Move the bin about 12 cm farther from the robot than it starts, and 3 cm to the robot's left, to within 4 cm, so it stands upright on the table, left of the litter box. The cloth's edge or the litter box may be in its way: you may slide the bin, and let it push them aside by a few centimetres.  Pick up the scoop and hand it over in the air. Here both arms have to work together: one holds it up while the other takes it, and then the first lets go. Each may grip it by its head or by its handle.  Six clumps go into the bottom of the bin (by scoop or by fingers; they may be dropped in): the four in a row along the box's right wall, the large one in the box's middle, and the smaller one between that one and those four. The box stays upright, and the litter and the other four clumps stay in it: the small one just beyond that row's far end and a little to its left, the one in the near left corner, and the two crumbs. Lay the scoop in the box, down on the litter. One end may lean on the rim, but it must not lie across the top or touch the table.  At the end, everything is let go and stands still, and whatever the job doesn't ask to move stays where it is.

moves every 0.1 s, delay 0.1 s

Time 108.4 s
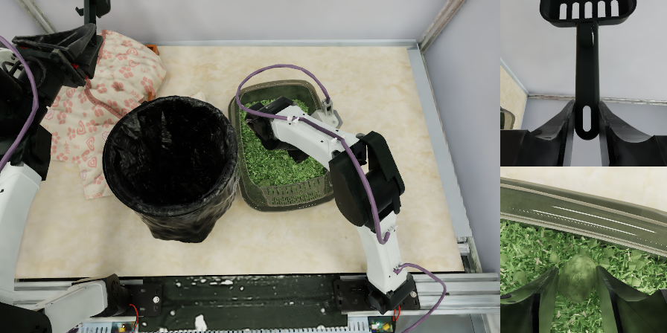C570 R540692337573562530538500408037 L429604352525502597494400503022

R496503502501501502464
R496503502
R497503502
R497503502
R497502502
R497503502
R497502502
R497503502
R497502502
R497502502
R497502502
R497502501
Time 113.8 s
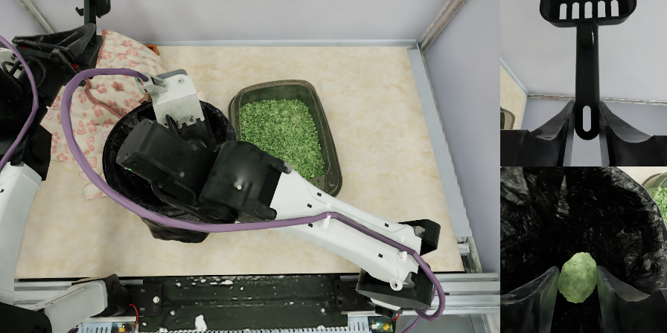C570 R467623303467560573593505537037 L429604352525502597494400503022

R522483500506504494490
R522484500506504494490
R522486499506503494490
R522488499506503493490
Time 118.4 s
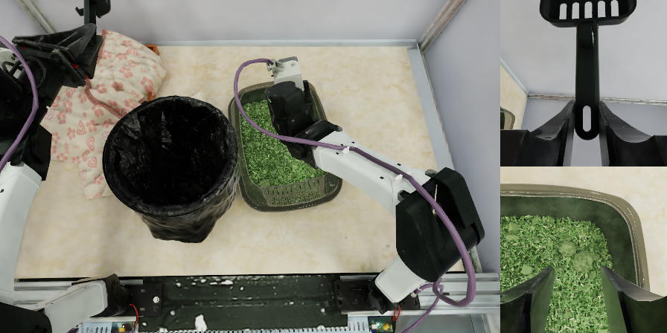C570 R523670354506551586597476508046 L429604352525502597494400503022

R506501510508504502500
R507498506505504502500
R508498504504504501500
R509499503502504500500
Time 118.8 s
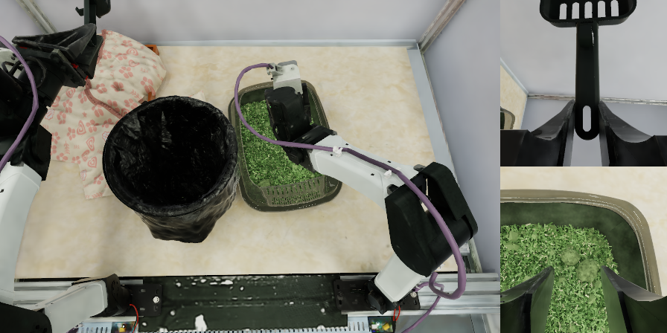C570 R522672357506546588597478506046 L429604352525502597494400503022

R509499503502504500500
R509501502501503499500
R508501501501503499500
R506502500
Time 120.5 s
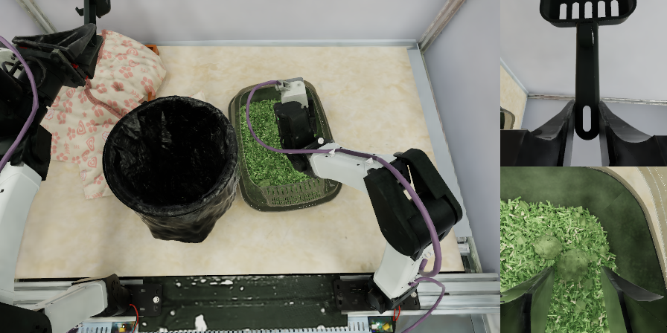C570 R530689357510548587597474503045 L429604352525502597494400503022

R496508505502496503500
R497508501500496501500
R497508499498497501500
R498508497498497500500
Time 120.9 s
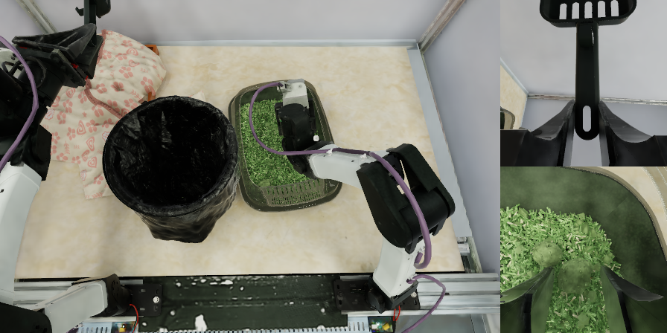C570 R530690360509544589597476502045 L429604352525502597494400503022

R497508497497497500500
R498508497497497500500
R498507497497497500500
R498507497497498500500
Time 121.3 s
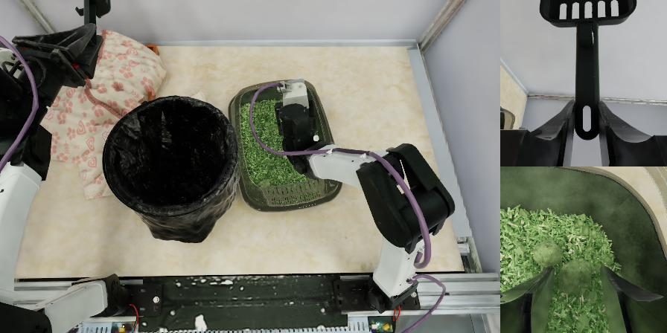C570 R530690360508544590597477503045 L429604352525502597494400503022

R499507496497498499500
R499507496497499499500
R500506496
R500506496
R500506496
R500506496
R501506497
R501506497
R502506497
R501506497
R502505497
R501505498
R501504498
R501504498
R501504498
R501504498
R501504498
R501504498
R501504498
R501504498
R501504498
R501504498499500499460
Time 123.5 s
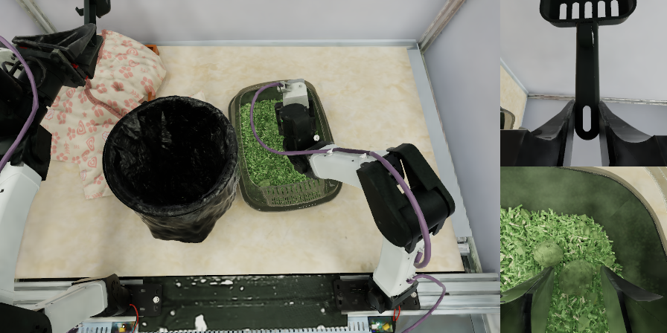C570 R530691360507544589597477504045 L429604352525502597494400503022

R501504498499500499460
R503503498499501499468
R503502498499501499470
R503502498499501499470
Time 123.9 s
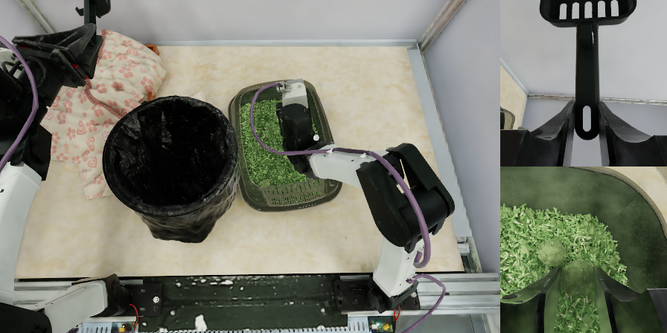C570 R529691360505545589597478505031 L429604352525502597494400503022

R503502498499501499470
R503502498
R503502498
R503502498
R503502498
R503502498
R502502498
R502502498
R502502498
R502502498
R502502498
R503502498
R503502498
R503502498
R502502498
R500494497
R498486495
R493469492
R489452490
R484434491
R478415497507501503490
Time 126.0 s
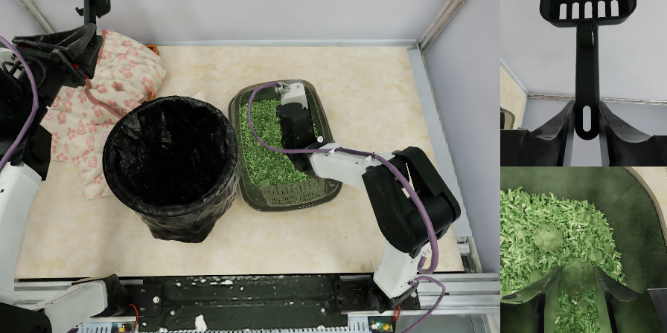C570 R530691355508553584596472508031 L429604352525502597494400503022

R477389505512500508490
R477364512518500513490
R474349505520496518490
R471347494519492521490
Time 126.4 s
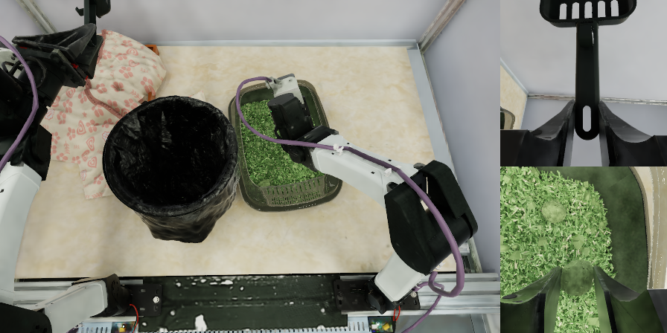C570 R528678349510562578593466514031 L429604352525502597494400503022

R467356479515488523490
R464364471512484524490
R460371466510483524490
R458374463510482524490
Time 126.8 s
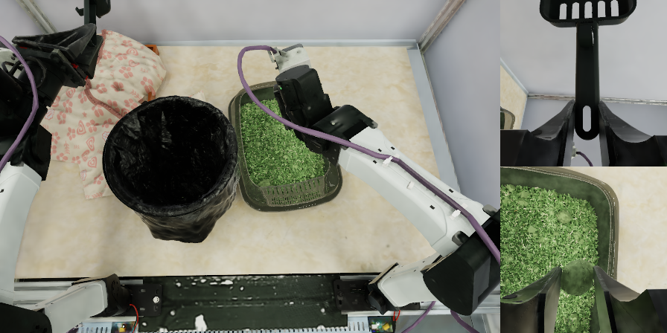C570 R524649340497563578594475524031 L429604352525502597494400503022

R443385461510484524490
R431397460510485524490
R417421464511489523490
R408446472510492521490
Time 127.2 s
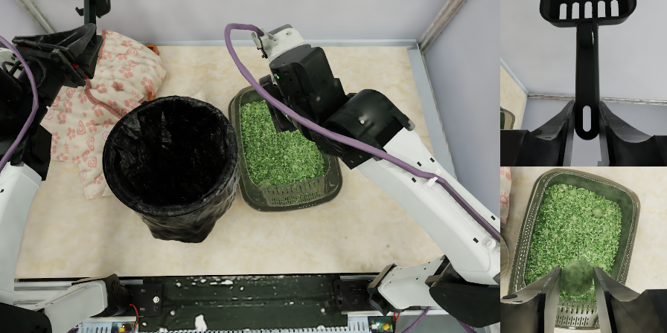C570 R510626326478565573590485541031 L429604352525502597494400503022

R406466481509497519490
R408469489511501519490
R419459496513504522490
R425452497514504526490
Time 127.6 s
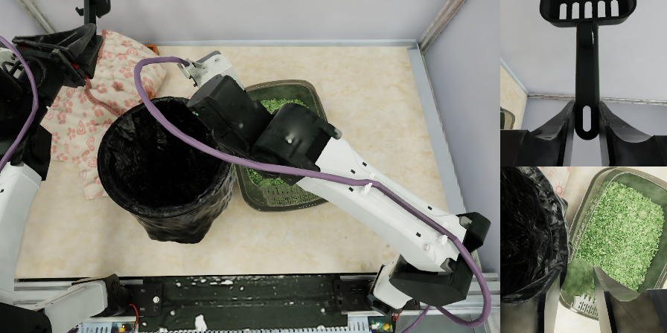C570 R486631315474570567585484550031 L429604352525502597494400503022

R440448499513503526490
R453446502513504526490
R466444506512504525490
R473444508512504525490
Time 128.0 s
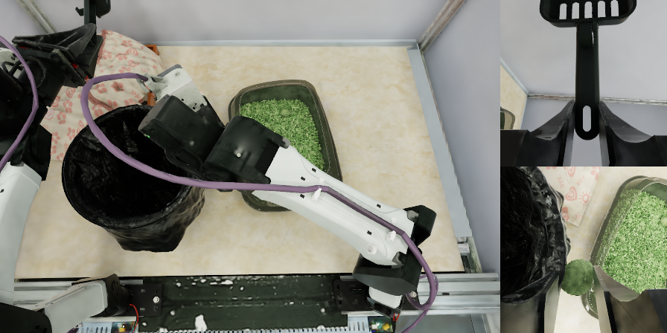C570 R473633312473569567585484550031 L429604352525502597494400503022

R475444508512503525490
R475444508513503525490
R475444508513502525490
R475444508513502525490
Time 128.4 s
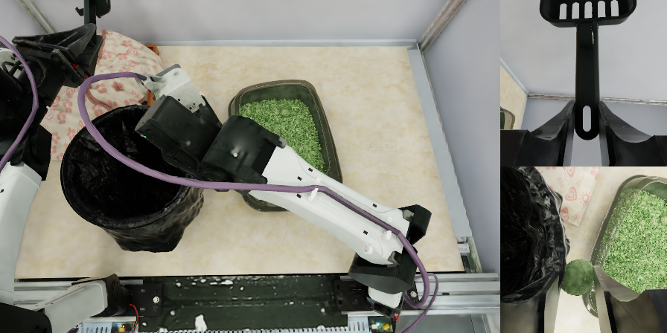C570 R473633312474569568586484549031 L429604352525502597494400503022

R475445509512502525490
R477447509512502524490
R479452510510501522490
R482462509509501518490
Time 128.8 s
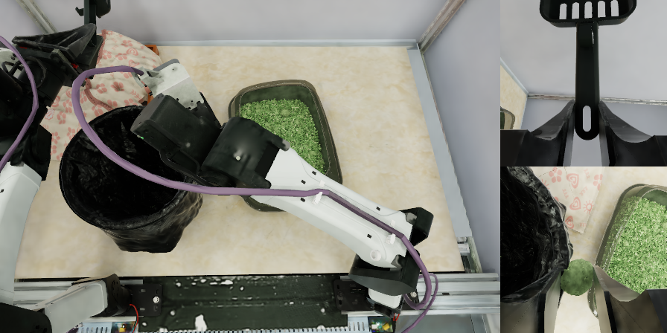C570 R471627312470564571587489548031 L429604352525502597494400503022

R485473509507500514490
R488487509505500509490
R490496508503500505490
R493502506
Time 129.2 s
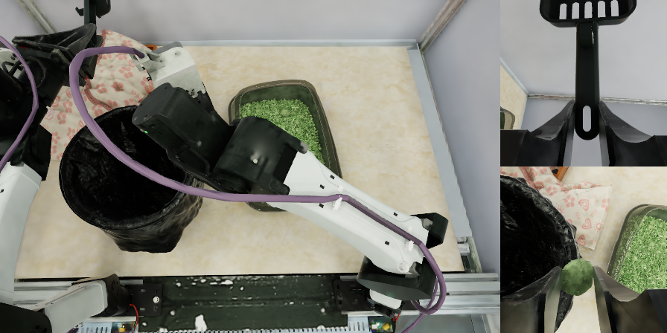C570 R468618313462555574588498547031 L429604352525502597494400503022

R496506504
R498508503
R499509502
R500507502
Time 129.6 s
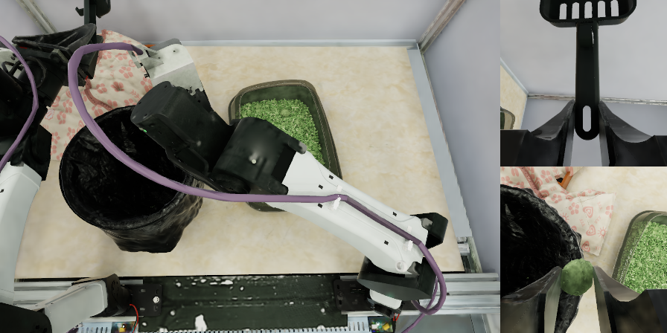C570 R467617313460553575588500547031 L429604352525502597494400503022

R500506502
R500506502
R500506502
R500505501
R500505501
R499505501
R500504500
hold
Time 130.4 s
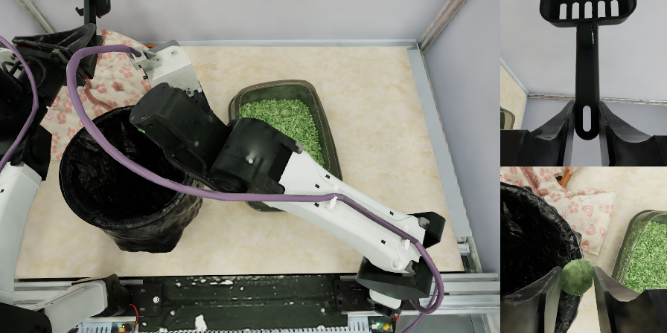C570 R466619314461554575588499547031 L429604352525502597494400503022

hold
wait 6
R496499496500499500490
R490499493500498501490
R476499484501494501490
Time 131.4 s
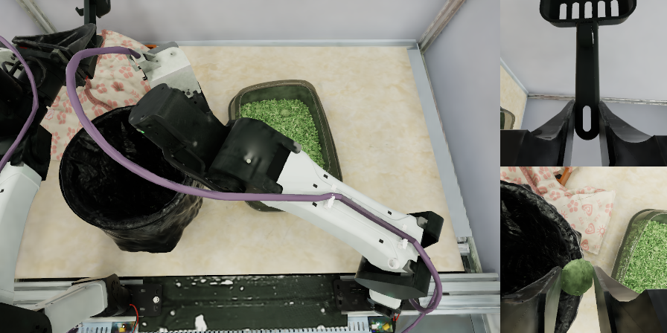C570 R466619313461554575588498547031 L429604352525502597494400503022

R463498477502491502490
R454497471503489503490
R454496469503489503490
R465493478503492503490
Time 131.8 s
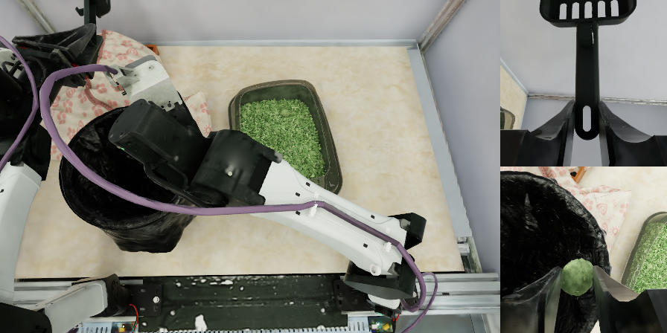C570 R457622306455554571584497555031 L429604352525502597494400503022

R475490486502494504490
R486490492502497503490
R492492494501498502490
R494493494
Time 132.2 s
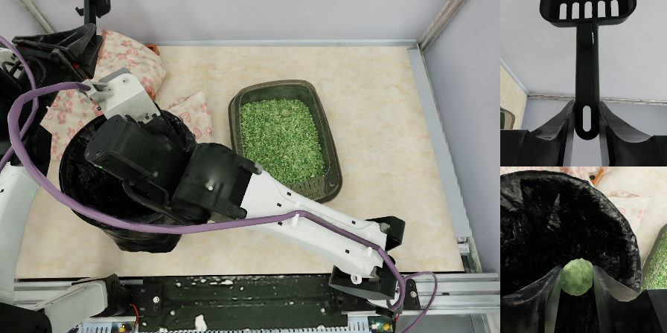C570 R452621304452552570582498557031 L429604352525502597494400503022

R494495494
R494496494
R494496494
R494496495
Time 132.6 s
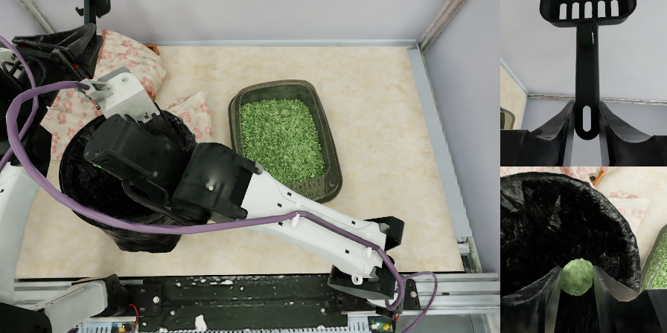C570 R452620304452552570582498558031 L429604352525502597494400503022

R496497496
R498498499
hold
hold
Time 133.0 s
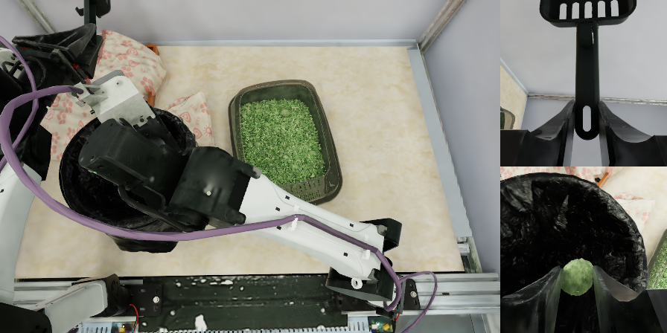C570 R450619302450551570581499559031 L429604352525502597494400503022

hold
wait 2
R501500501500500500526
R500500501500500500526
R500500501500500500525
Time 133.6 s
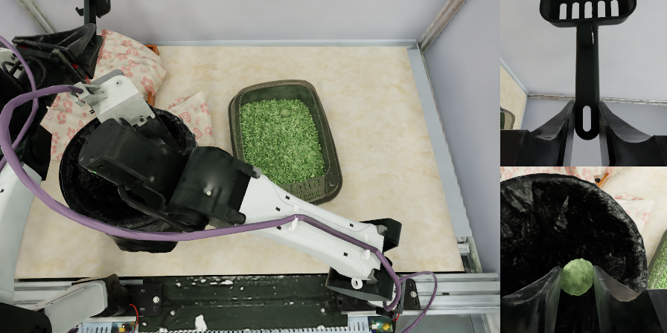C570 R450619302450551570581499559042 L429604352525502597494400503022

hold
hold
hold
hold
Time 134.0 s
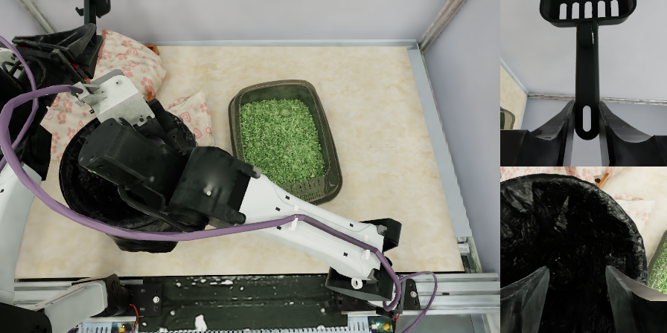C570 R450619302450551570581499559055 L429604352525502597494400503022

R505501505499501501500
R509501509498501501500
R520502521495503502500
R530500531492504504500
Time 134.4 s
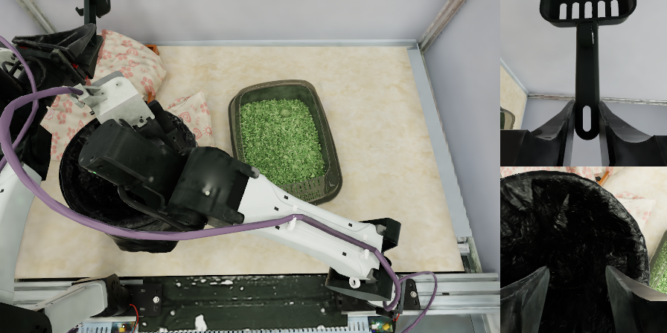C570 R450621303450553569581498559055 L429604352525502597494400503022

R537495535491506505500
R538489532491505507500
R528485517493503507500
R520487505494501506500
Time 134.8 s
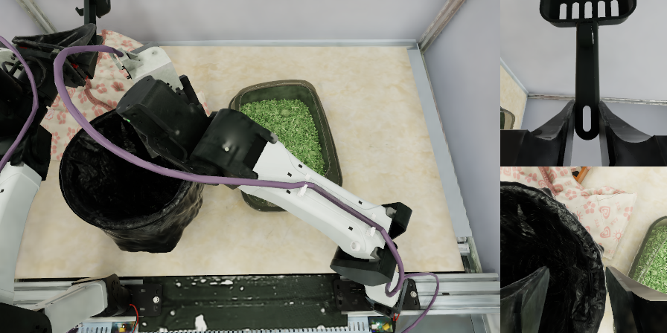C570 R460623317455558568585503553055 L429604352525502597494400503022

R511490496496500505500
R508490494497500504500
R508489495498501504500
R509489496499501504500
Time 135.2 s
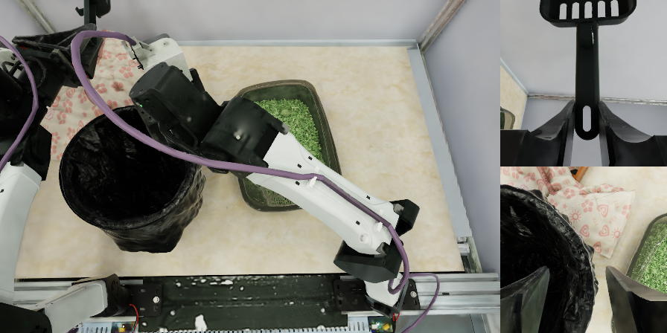C570 R461623318454559566584506554055 L429604352525502597494400503022

R509488497499501504500
R509488497499501504500
R506486498500501505500
R504491499500501503500
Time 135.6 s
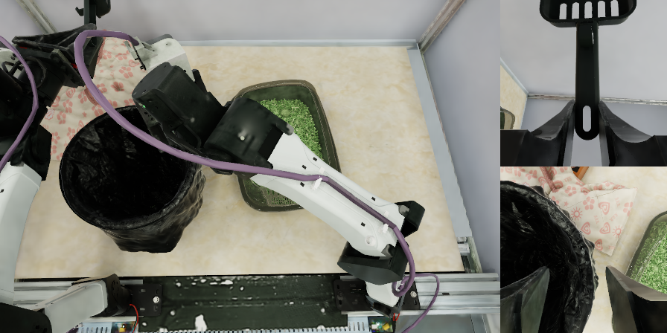C570 R462622316453559565584507554055 L429604352525502597494400503022

R502498501
R499504502
R498506502
R497506502
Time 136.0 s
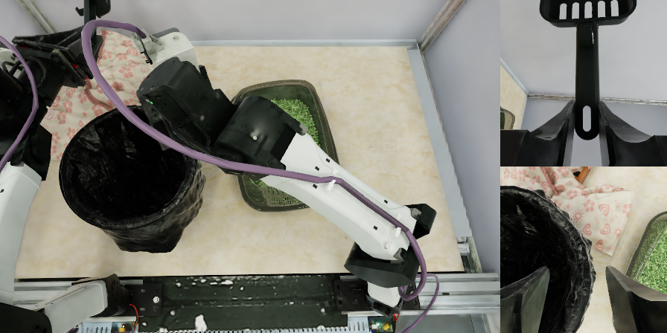C570 R464619316452558566584510553055 L429604352525502597494400503022

R497504501
R497503501
R497503501
R497503502
R498503502
R498503502
R498512502
R499521503
R500533502
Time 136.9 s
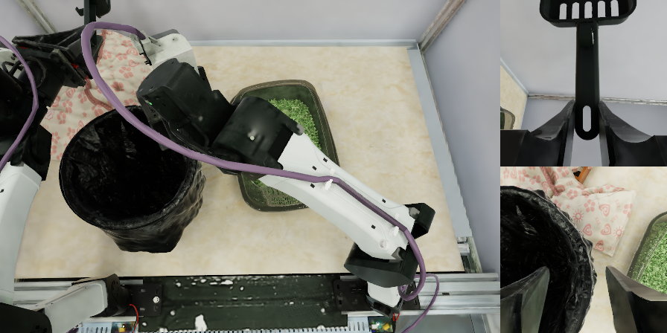C570 R463622316453559566584509553056 L429604352525502597494400503022

R504529501
R503509501504500506500
R502493501506500509500
R499480502506500510500
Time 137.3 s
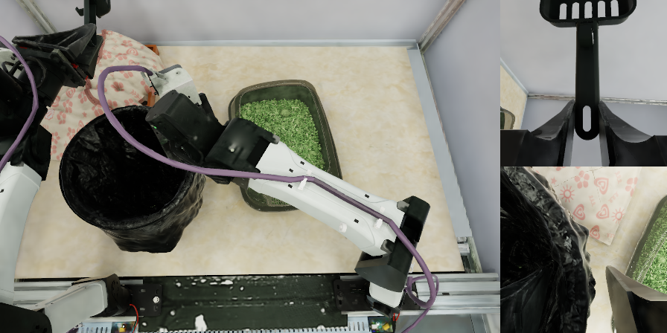C570 R464640316457565563585505553056 L429604352525502597494400503022

R500478501505500508500
R501478501504500506500
R503481499503500504500
R505483498502500503460
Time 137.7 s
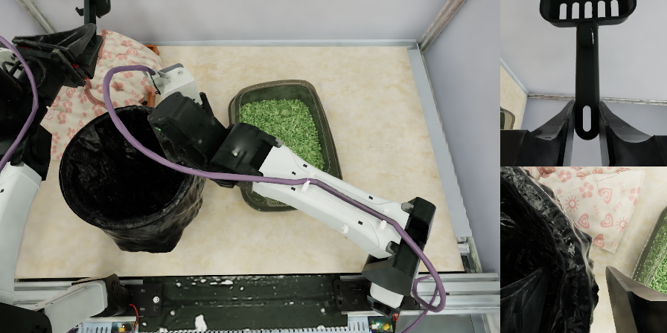C570 R462639317454561565585508553056 L429604352525502597494400503022

R505484498502500503460
R505485498502500502460
R504489498501500502482
R503496500500500500488
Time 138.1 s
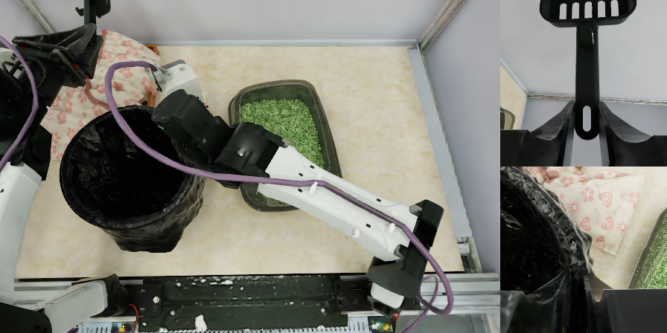C570 R463635317452558566584509553006 L429604352525502597494400503022

R501499500500500500495
R501499500500500500495
R501499500500500500495
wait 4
R506500501
R512499502
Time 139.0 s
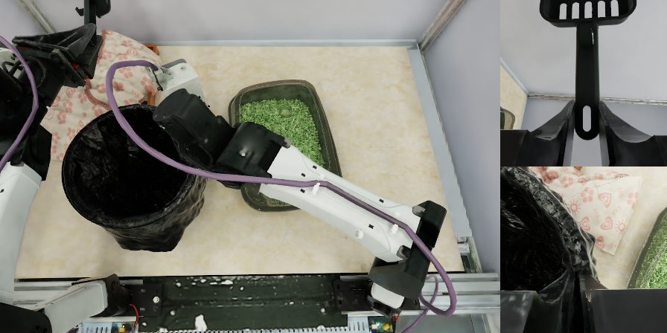C570 R463635317452559566584509553006 L429604352525502597494400503022

R524499504
R533499506
R536499507
R534499508
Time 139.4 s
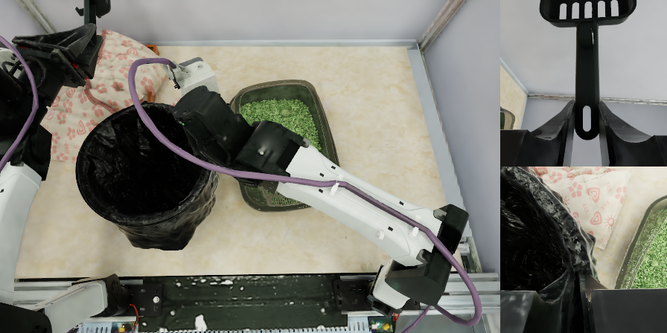C570 R472635318454559566585509552006 L429604352525502597494400503022

R522498506
R512498504501497501495
R501498502501497502495
R496499501501497502495
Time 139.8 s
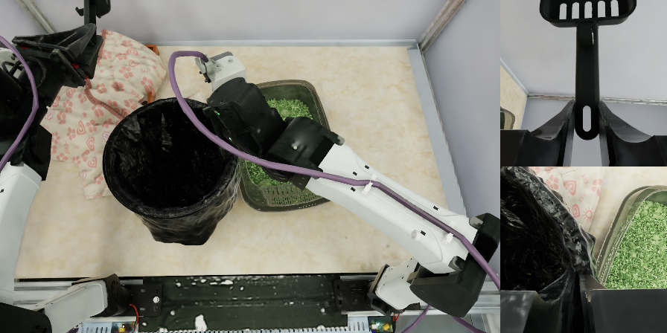C570 R482635320455560566586508551006 L429604352525502597494400503022

R493499500501498502495
R492499500501498502495
R493499500501498502495
R493498501501498502495
R493499501
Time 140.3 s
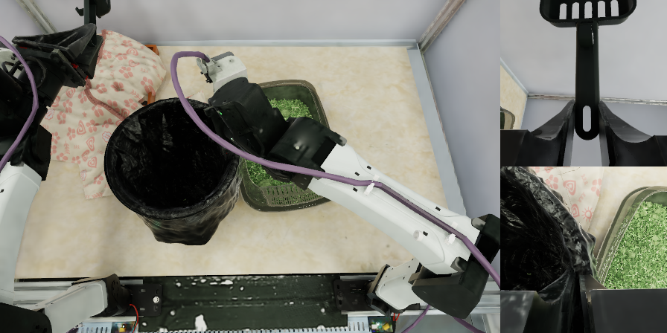C570 R482635320455560566585508552006 L429604352525502597494400503022

R494499501
R495499502
R496499502
R496498502
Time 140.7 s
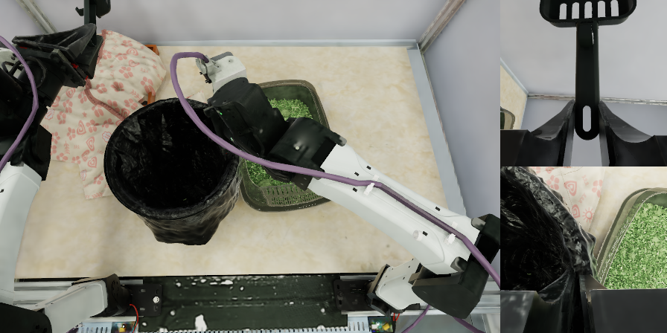C570 R482635320454559566585508552006 L429604352525502597494400503022

R496499502
R497499502
R497499502
R497498502
R497499502
R497498502
R497499502
R498499501
R499498501
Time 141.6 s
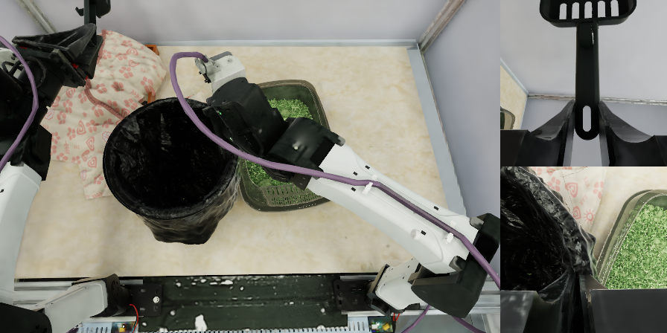C570 R481635320453559566585508552006 L429604352525502597494400503022

hold
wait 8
R500498500500500501540
R500498500500500501540
R501500499500500499536
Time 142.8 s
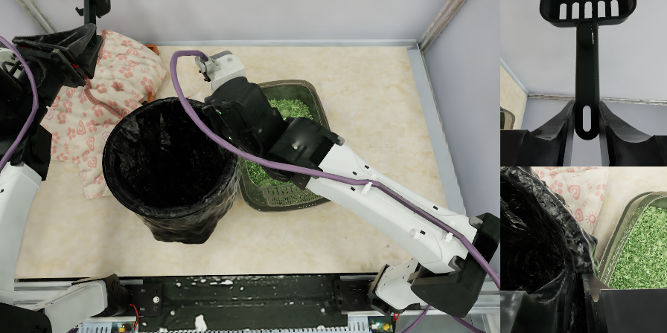C570 R480634321451557566584511552026 L429604352525502597494400503022

R507509496498500494505
R509514495497499492500
R510514495497499492500
R509513496498500493500
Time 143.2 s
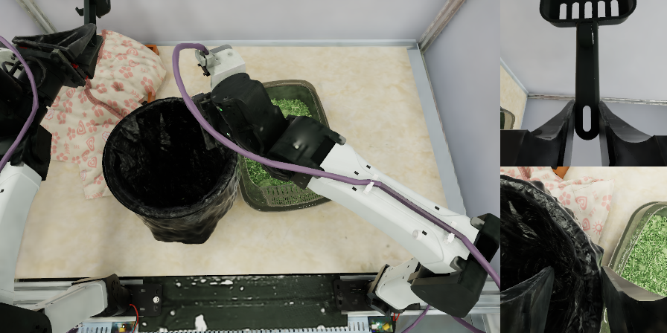C570 R479632321450554567584514552046 L429604352525502597494400503022

R507511497498500494500
R505500498499500496500
R504490499500500497500
R502469501
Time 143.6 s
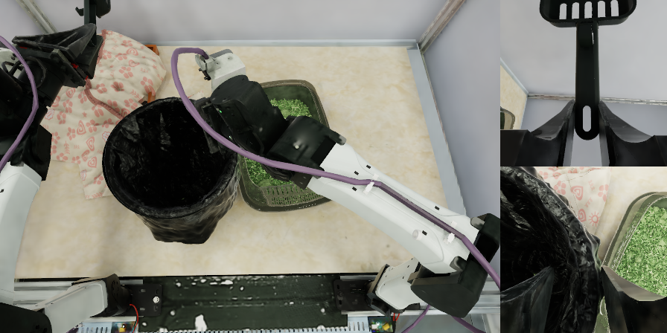C570 R481633320452559565584511552046 L429604352525502597494400503022

R500452502
R513452503497505509500 L509500498500502500490
R527464502491508518500 L518500495499504500490
R544481501484513529500 L542500488499509499490
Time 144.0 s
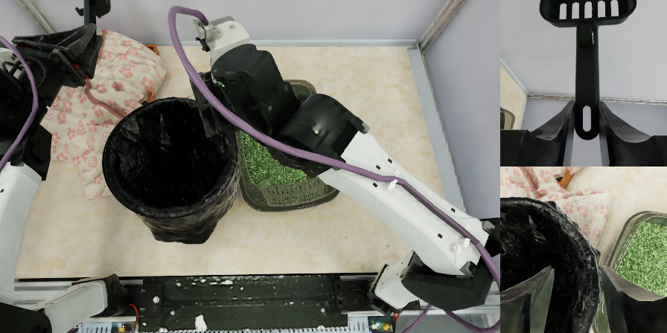C570 R481617321449553568584515552046 L429604352525502597494400503022

R552481501481516539500 L563500481498514498490
R549474499482517548500 L581500473497518497490
R538466500485516555500 L587502469496520497490
R528467505486516557500 L586505470495519496490
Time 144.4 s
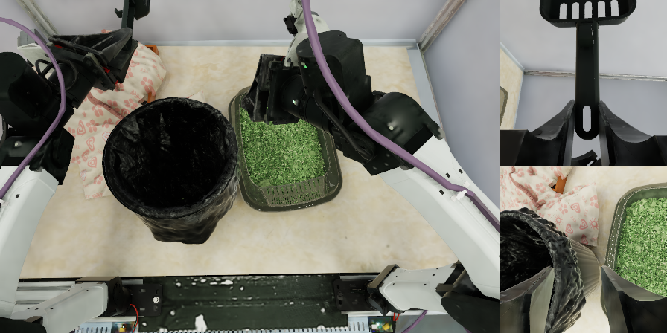C570 R501614324448550569584546529046 L449602347541501591494400503022

R523472509486515558500 L586509472493519497490
R517477512486514557500 L584509474493518497490
R515479513487513555500 L584509477493518497490
R511478512490511549500 L577507484494514497490
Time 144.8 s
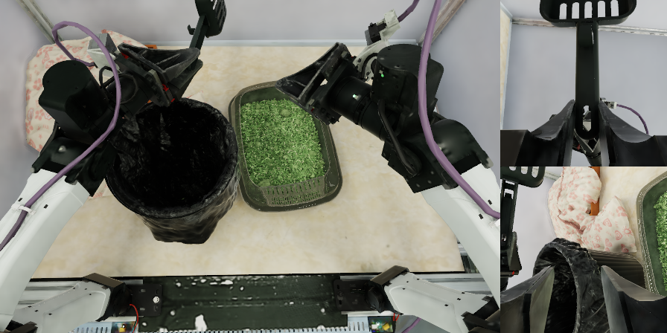C570 R514610328444535575555583502046 L479603337562502578493401508022

R509476511493510544500 L570501487496512497490
R505477507497507534500 L560495491498507497490
R503479504499504527500 L553491493500504496490
R500482502501501518500 L540489497501501496490
